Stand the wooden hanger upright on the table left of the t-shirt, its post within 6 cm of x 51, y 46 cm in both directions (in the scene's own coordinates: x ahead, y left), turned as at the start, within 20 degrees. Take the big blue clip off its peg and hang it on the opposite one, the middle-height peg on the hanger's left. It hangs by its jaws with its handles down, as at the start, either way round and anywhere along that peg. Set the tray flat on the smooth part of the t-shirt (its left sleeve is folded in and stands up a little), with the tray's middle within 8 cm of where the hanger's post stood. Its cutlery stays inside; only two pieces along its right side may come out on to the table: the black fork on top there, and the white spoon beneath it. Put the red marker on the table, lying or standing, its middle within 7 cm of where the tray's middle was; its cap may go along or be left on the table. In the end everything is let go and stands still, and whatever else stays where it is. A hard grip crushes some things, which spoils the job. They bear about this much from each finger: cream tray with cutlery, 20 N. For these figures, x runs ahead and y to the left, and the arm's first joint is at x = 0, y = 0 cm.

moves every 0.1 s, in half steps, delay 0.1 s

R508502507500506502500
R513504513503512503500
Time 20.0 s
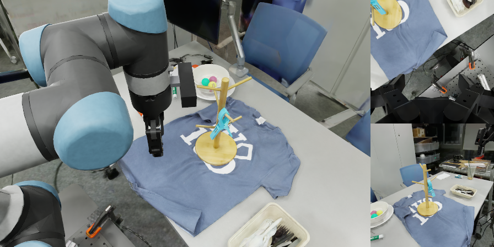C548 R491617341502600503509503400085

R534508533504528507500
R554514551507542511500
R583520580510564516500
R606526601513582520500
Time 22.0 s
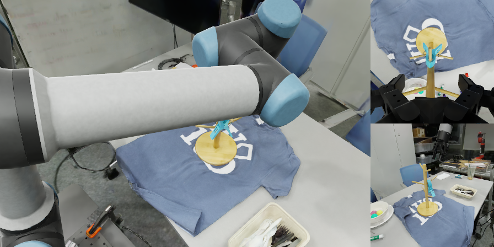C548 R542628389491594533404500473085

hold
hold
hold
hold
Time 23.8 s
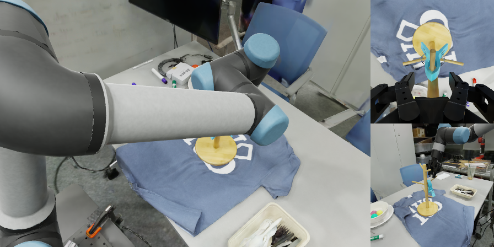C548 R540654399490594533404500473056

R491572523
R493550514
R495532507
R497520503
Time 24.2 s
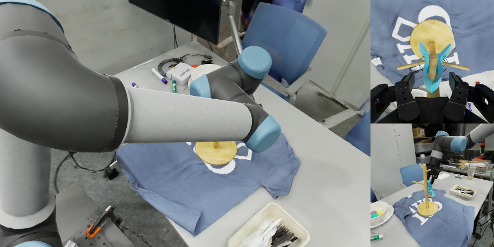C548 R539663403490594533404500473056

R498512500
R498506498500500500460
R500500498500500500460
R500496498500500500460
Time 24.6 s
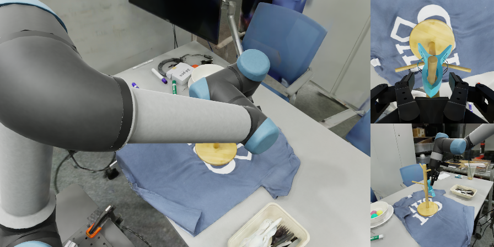C548 R539665403490594533404499473056

R500494498
R502494498500500500460
R502494498500500500467
R502494498500500500468
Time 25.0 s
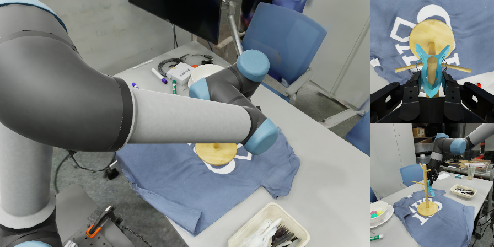C548 R539665403490594533404499473032

R502496498500500500468
R502496500500500500468
R502496500
R502496502
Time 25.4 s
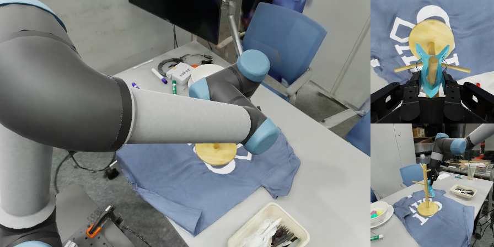C548 R539665403490594532404499473032

R502496502
hold
hold
hold
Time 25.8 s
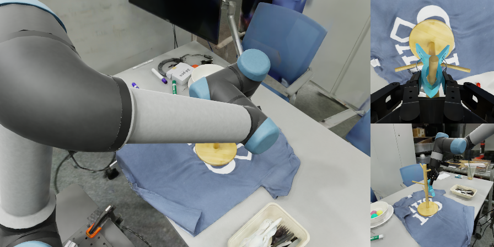C548 R539665403490594533404499473032

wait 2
R501492494
R503484487
R507470474
R508462463
R513454440
R519448420
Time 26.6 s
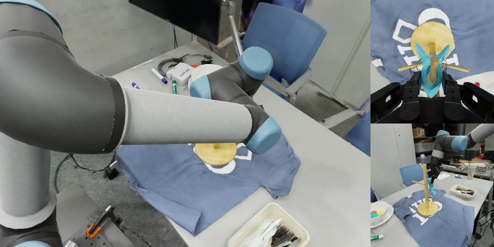C548 R540661400491594533404500473032

R523446401
R527444390
R519448389500506500490
R511450391500512500490
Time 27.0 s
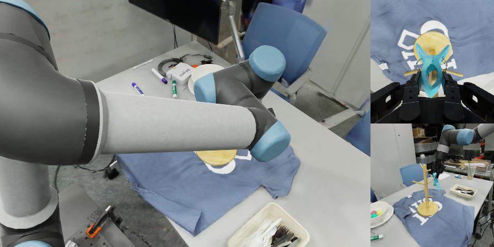C548 R543654389491594533404500473032

R476464417500534500490
R442478441500554502490
R399492469500586502490
R366500489500610502490
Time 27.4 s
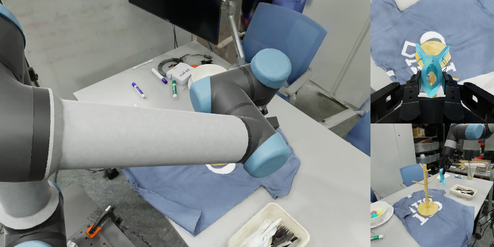C548 R542649379495594534401500485032

R348506515500630502490
R338508536500644500490
R342508566502650500490
R346506589502656500490
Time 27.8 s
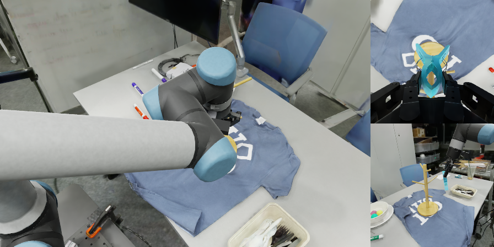C548 R526649380511594531406500533032

R358506619502664500490
R368504644502672498490
R388504670502680498490
R408504695501688496490
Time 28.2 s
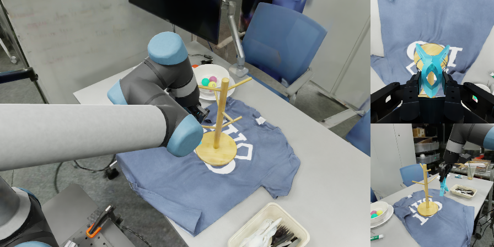C548 R512649388524595521434500575032

R438504712501696496490
R462504728501704494490
R498504730501712494490
R528504729498718492490
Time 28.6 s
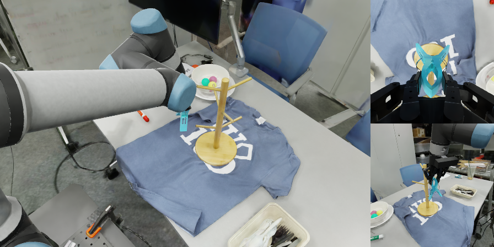C548 R507649404530595506481500598032

R566506717496722493490
R600506701496726493490
R619508676494716493490
R632508651492706493490
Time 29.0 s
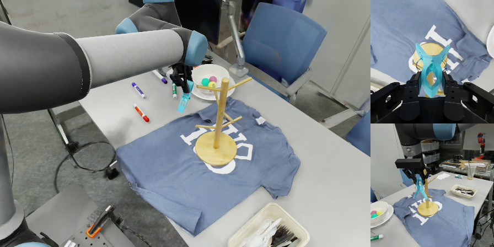C548 R510648422528595488540500592032

R621510621492676493490
R606512589492646493490
R576514557493604495490
R548514530495566497490
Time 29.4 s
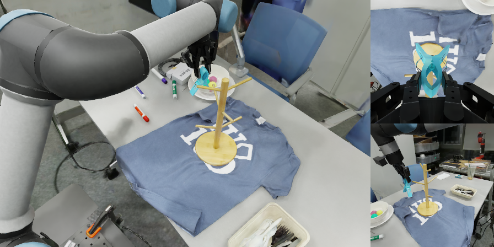C548 R523647438515595472588500547032

R523514513496534499490
R511512506498518500490
R504512501498508500490
R502512500
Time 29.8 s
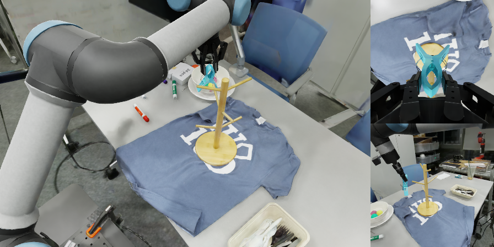C548 R528648440510594468596499528032

R500510500
R500508500
R498504500
hold
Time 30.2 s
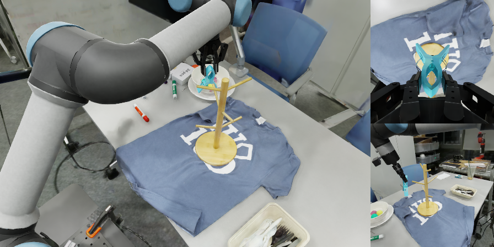C548 R528649440509594467597500526032

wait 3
R500500492
R502500483
R507504468
R511508457
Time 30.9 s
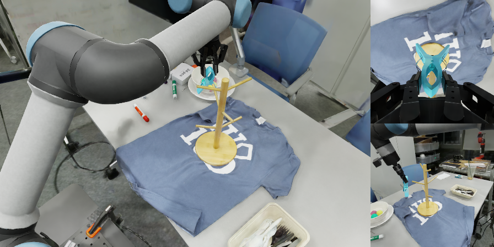C548 R528650440509594467596500527031

R516516441
R519524430
R522530423
R523534419
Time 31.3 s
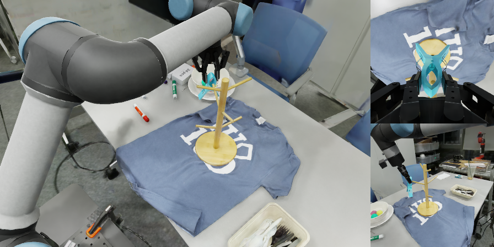C548 R529653433509594467596500527031

R523534421
R522534423
R520534432
R518534441
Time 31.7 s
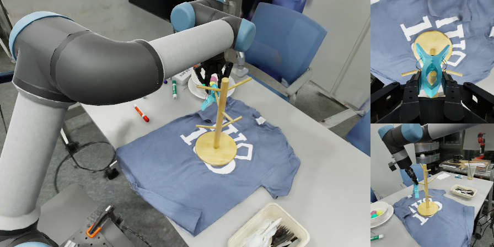C548 R532658424509594467596500527031

R514530452
R512526461
R508516474
R506508482
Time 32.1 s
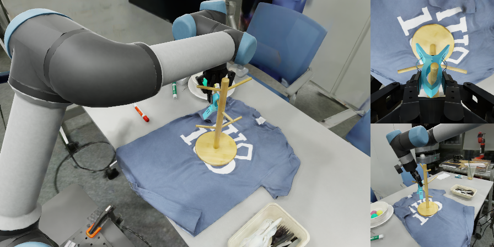C548 R533662418509594467596500527031

R504500491500502500525
R503496497500502500525
R502494500500502500525
R502494500502502500525
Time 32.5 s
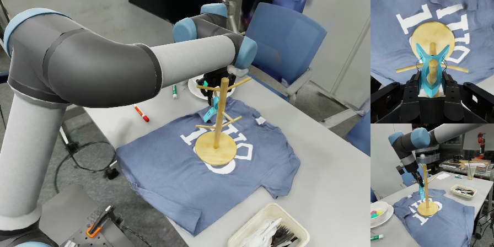C548 R534663417509594467596500527032

R502494500502502500524
R502494500502502500510
R502494500
R502496500
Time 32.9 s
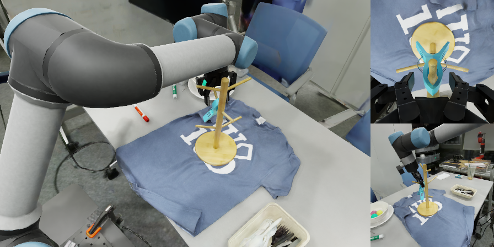C548 R534663417508594467597501526056

R502496500
hold
hold
hold
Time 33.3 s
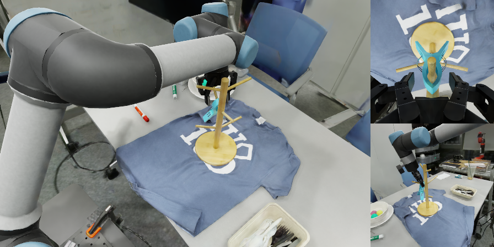C548 R534662417508594467597500525056

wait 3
R499490504
R497478507
R494444518
R492412526
R485376534502490502529
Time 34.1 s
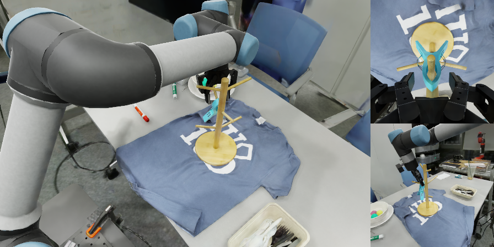C548 R534660417508594467597500525056

R478350538505482503529
R468330532514456507529
R460318523521434512529
R468338505524406517521
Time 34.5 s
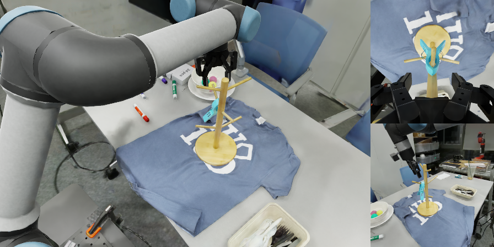C548 R532643421510595470594501533071

R477362489525386521506
R495402470522372524500
R513438456518364525500
R525466447513360524500
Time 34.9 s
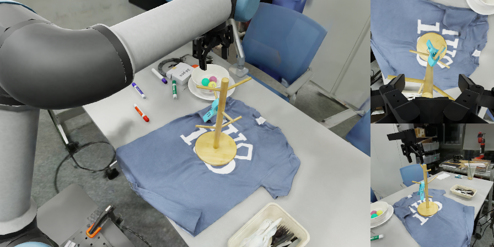C548 R529626421511598485571503570085

R534484441511358524500
R536494441511362522500
R536498441511368522500
R530500452508394517500
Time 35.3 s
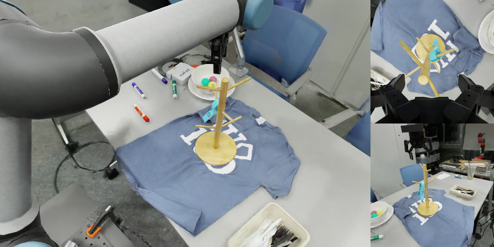C548 R533623414506600495520503598085

R524502462507416513500
R515502476504446509500
R509502484503468505500
R504502491501482504500
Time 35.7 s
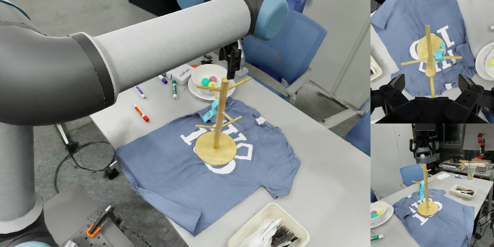C548 R536623409501600500482500598085

R501502496500492502500
hold
hold
hold
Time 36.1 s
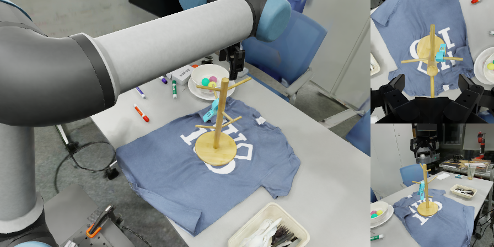C548 R537623409500600501477499597085

hold
R500512498500500500471
R500522500500500500471
R500548502500498500471
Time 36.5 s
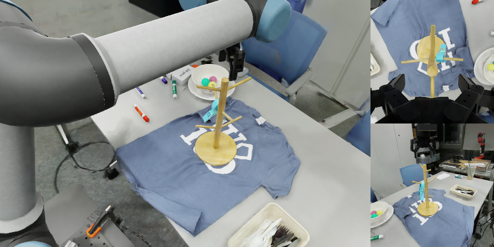C548 R536623408500600501477499597085

R501570504
R501578504498498498479
R501580506498498498494
R501570504
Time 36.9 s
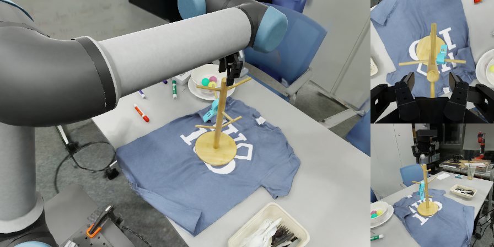C548 R536630408500600500476500597056

R501558504
R501542504
R501528504
R501518504
